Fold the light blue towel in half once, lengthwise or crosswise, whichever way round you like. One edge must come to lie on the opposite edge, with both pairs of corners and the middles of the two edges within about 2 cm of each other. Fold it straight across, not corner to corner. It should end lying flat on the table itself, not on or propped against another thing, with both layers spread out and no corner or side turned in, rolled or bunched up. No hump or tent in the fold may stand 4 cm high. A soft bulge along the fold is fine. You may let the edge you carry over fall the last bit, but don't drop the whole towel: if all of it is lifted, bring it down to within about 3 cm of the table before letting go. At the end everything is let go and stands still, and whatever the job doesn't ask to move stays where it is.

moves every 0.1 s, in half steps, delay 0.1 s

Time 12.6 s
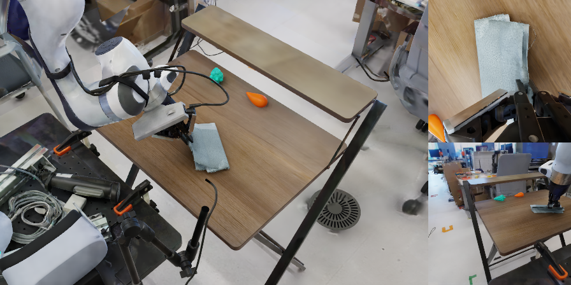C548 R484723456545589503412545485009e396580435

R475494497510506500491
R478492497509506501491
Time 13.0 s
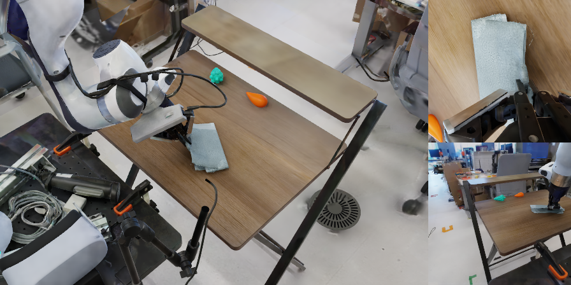C548 R483724456545589503412545485009e395582437

R481486499509506501491
R481486499509506501491
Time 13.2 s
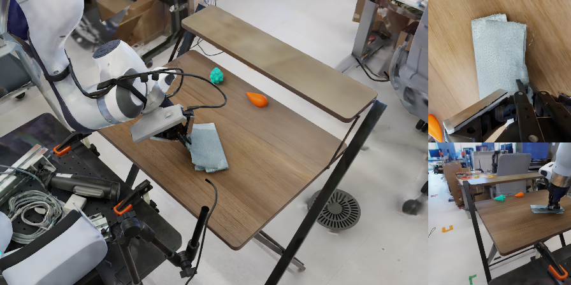C548 R483724456545589503412545486009e395582437

R482488497507506500491
R487490498504504501491
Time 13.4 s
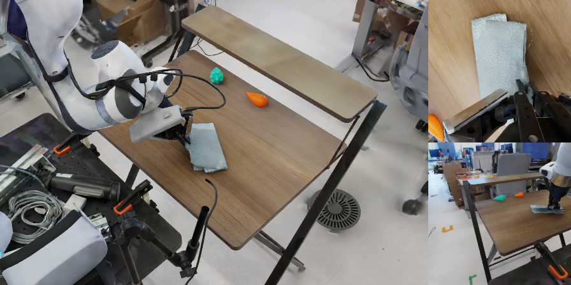C548 R482724456545589504412546487009e395582437

R490490500
R494492501
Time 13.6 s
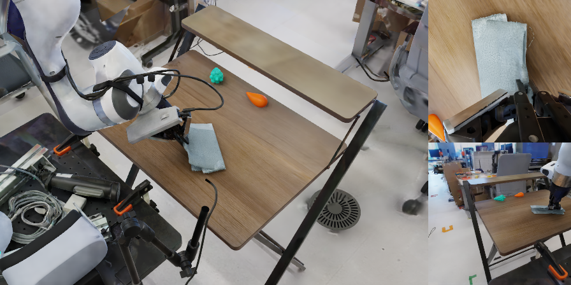C548 R481724455546589505412546489009e394581437

R499494502
R500496500
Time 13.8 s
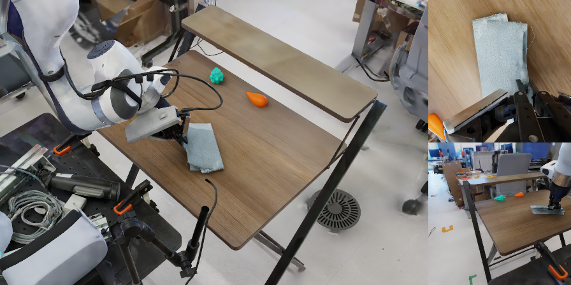C548 R481723456545589505412546489009e393581437

hold
hold
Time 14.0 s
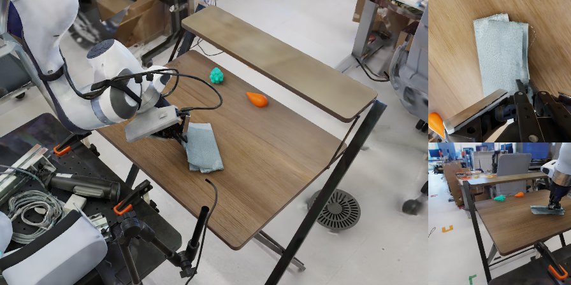C548 R480723456545589506412546490009e393580436

hold
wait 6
R501502498499500502531
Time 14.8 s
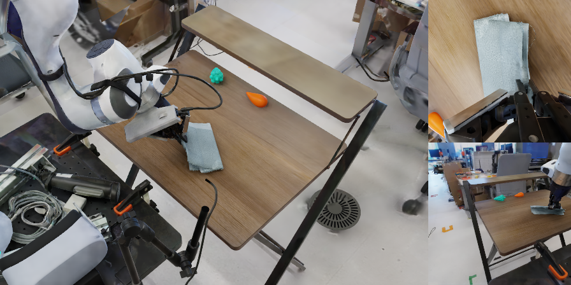C548 R480723456545589506412546490009e393580436

R501500498499500502531
R502498501500500500530
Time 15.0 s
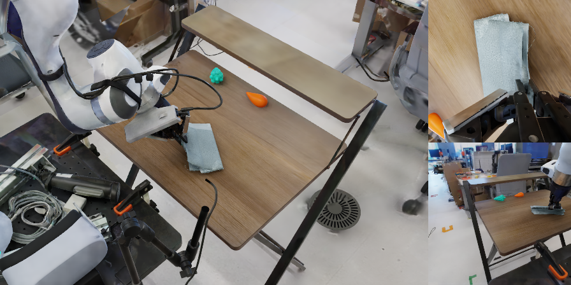C548 R480723455545589505412546490014e393580436

R501498503500500500521
R502474504500500514512
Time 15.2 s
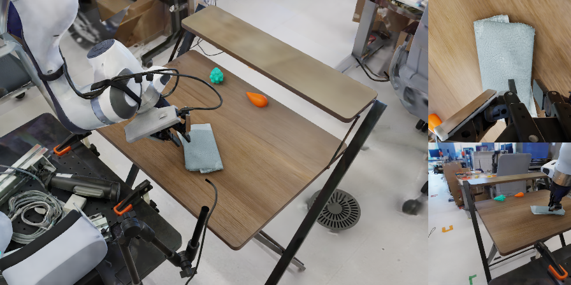C548 R480723455545589505412545490032e394580436

R501462503497500525500
R508446506500498524500
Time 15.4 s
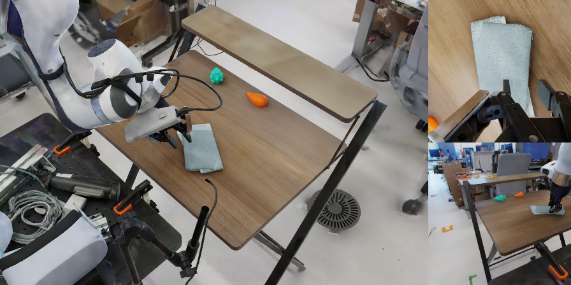C548 R478725455540592502409540489040e398577430

R521424505503498524500
R517426500502498518500
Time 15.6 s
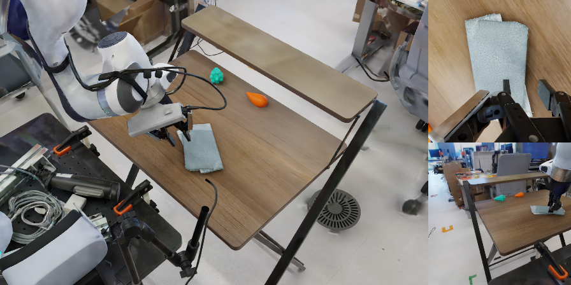C548 R480721456535594502407535489040e403573422

R504432501499498526500
R493436503498500535500
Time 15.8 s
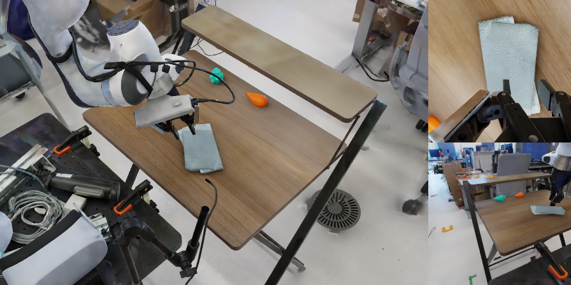C548 R483713455530596503405530489040e406567409

R491438506498500542500
R493436507496500544500
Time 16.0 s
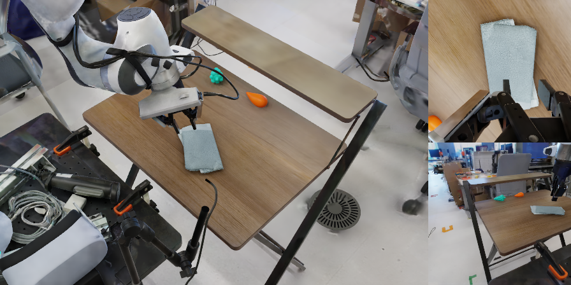C548 R483709455522597502403522489040e406564404

R494436508495498545500
R495464511497500532500
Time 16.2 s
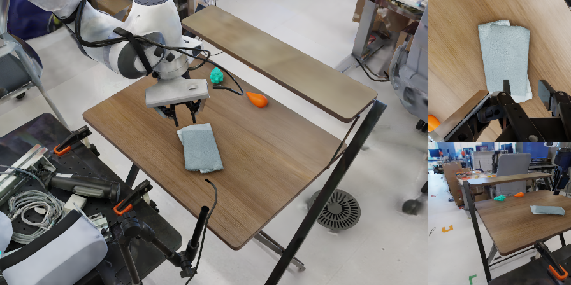C548 R482700454509600500401509488040e405562399

R495490514501500520500
R492516512500502510500
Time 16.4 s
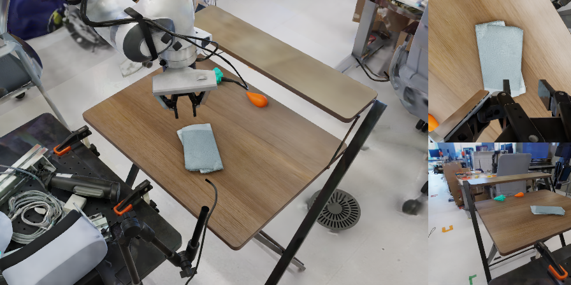C548 R483696454504600500401504488040e404561397

R490528508500502507500
R490528508500502507500
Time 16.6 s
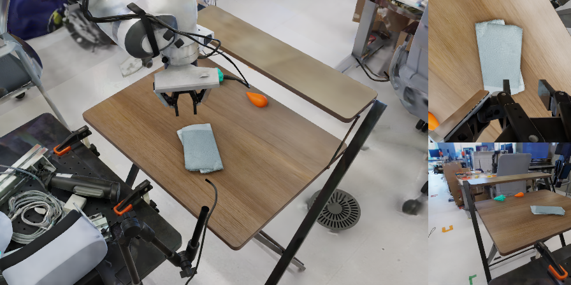C548 R483696455503600500401503487040e404561397

R493528507500504507500
R495526507501504506500
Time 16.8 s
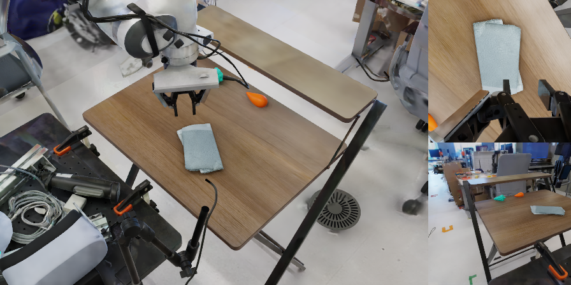C548 R482696455502600500401502487040e404562398

R501518506
R505510506
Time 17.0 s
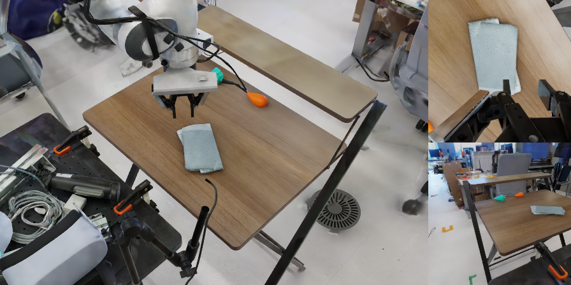C548 R481698455500600500401500488040e405562398

R507502505
R505498503
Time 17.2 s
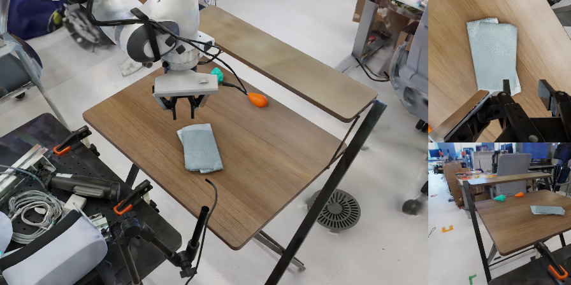C548 R481700455499600500401499489040e406563399

R503496502
hold
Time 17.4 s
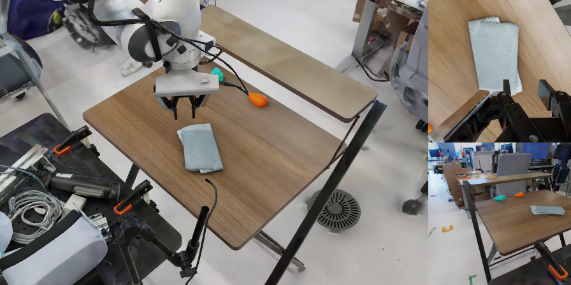C548 R482700456499600500401499489040e407563399

hold
hold
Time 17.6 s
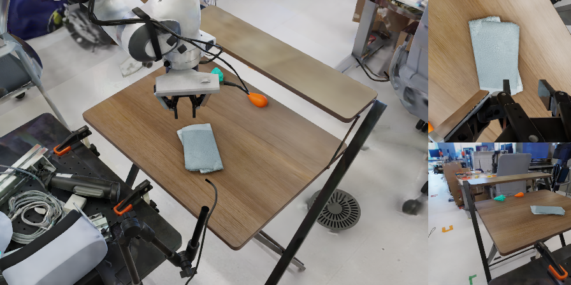C548 R482699456499600500401499489040e407563399

hold
hold
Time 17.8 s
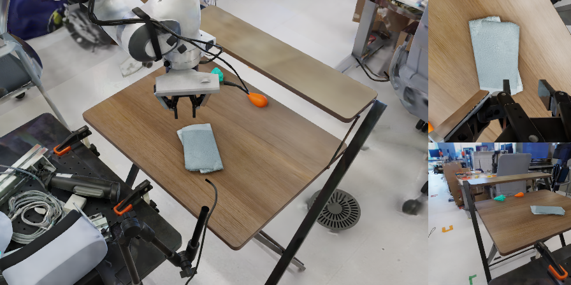C548 R482699456499600500401499489040e407563399

hold
hold
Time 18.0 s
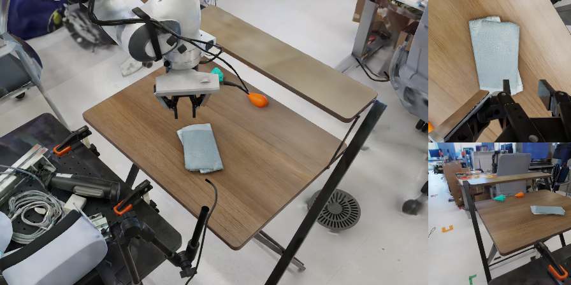C548 R482699456499600500401499489040e407563399

hold
hold
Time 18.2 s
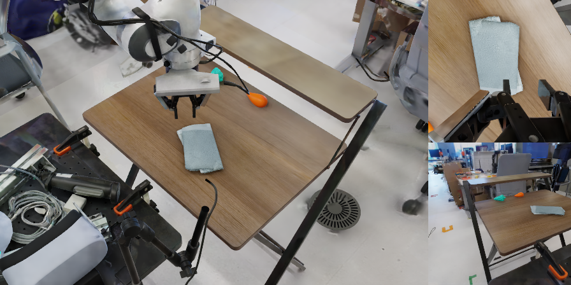C548 R482699456499600500401499489040e407563399

hold
hold
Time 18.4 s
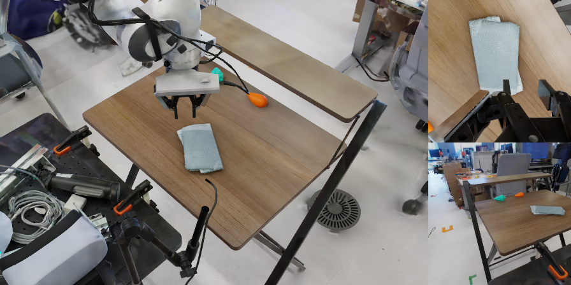C548 R482699456499600500401499489040e407563399

hold
hold
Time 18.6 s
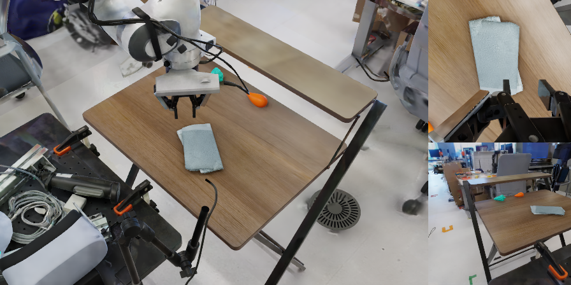C548 R482699456499600500401499489040e407563399

done
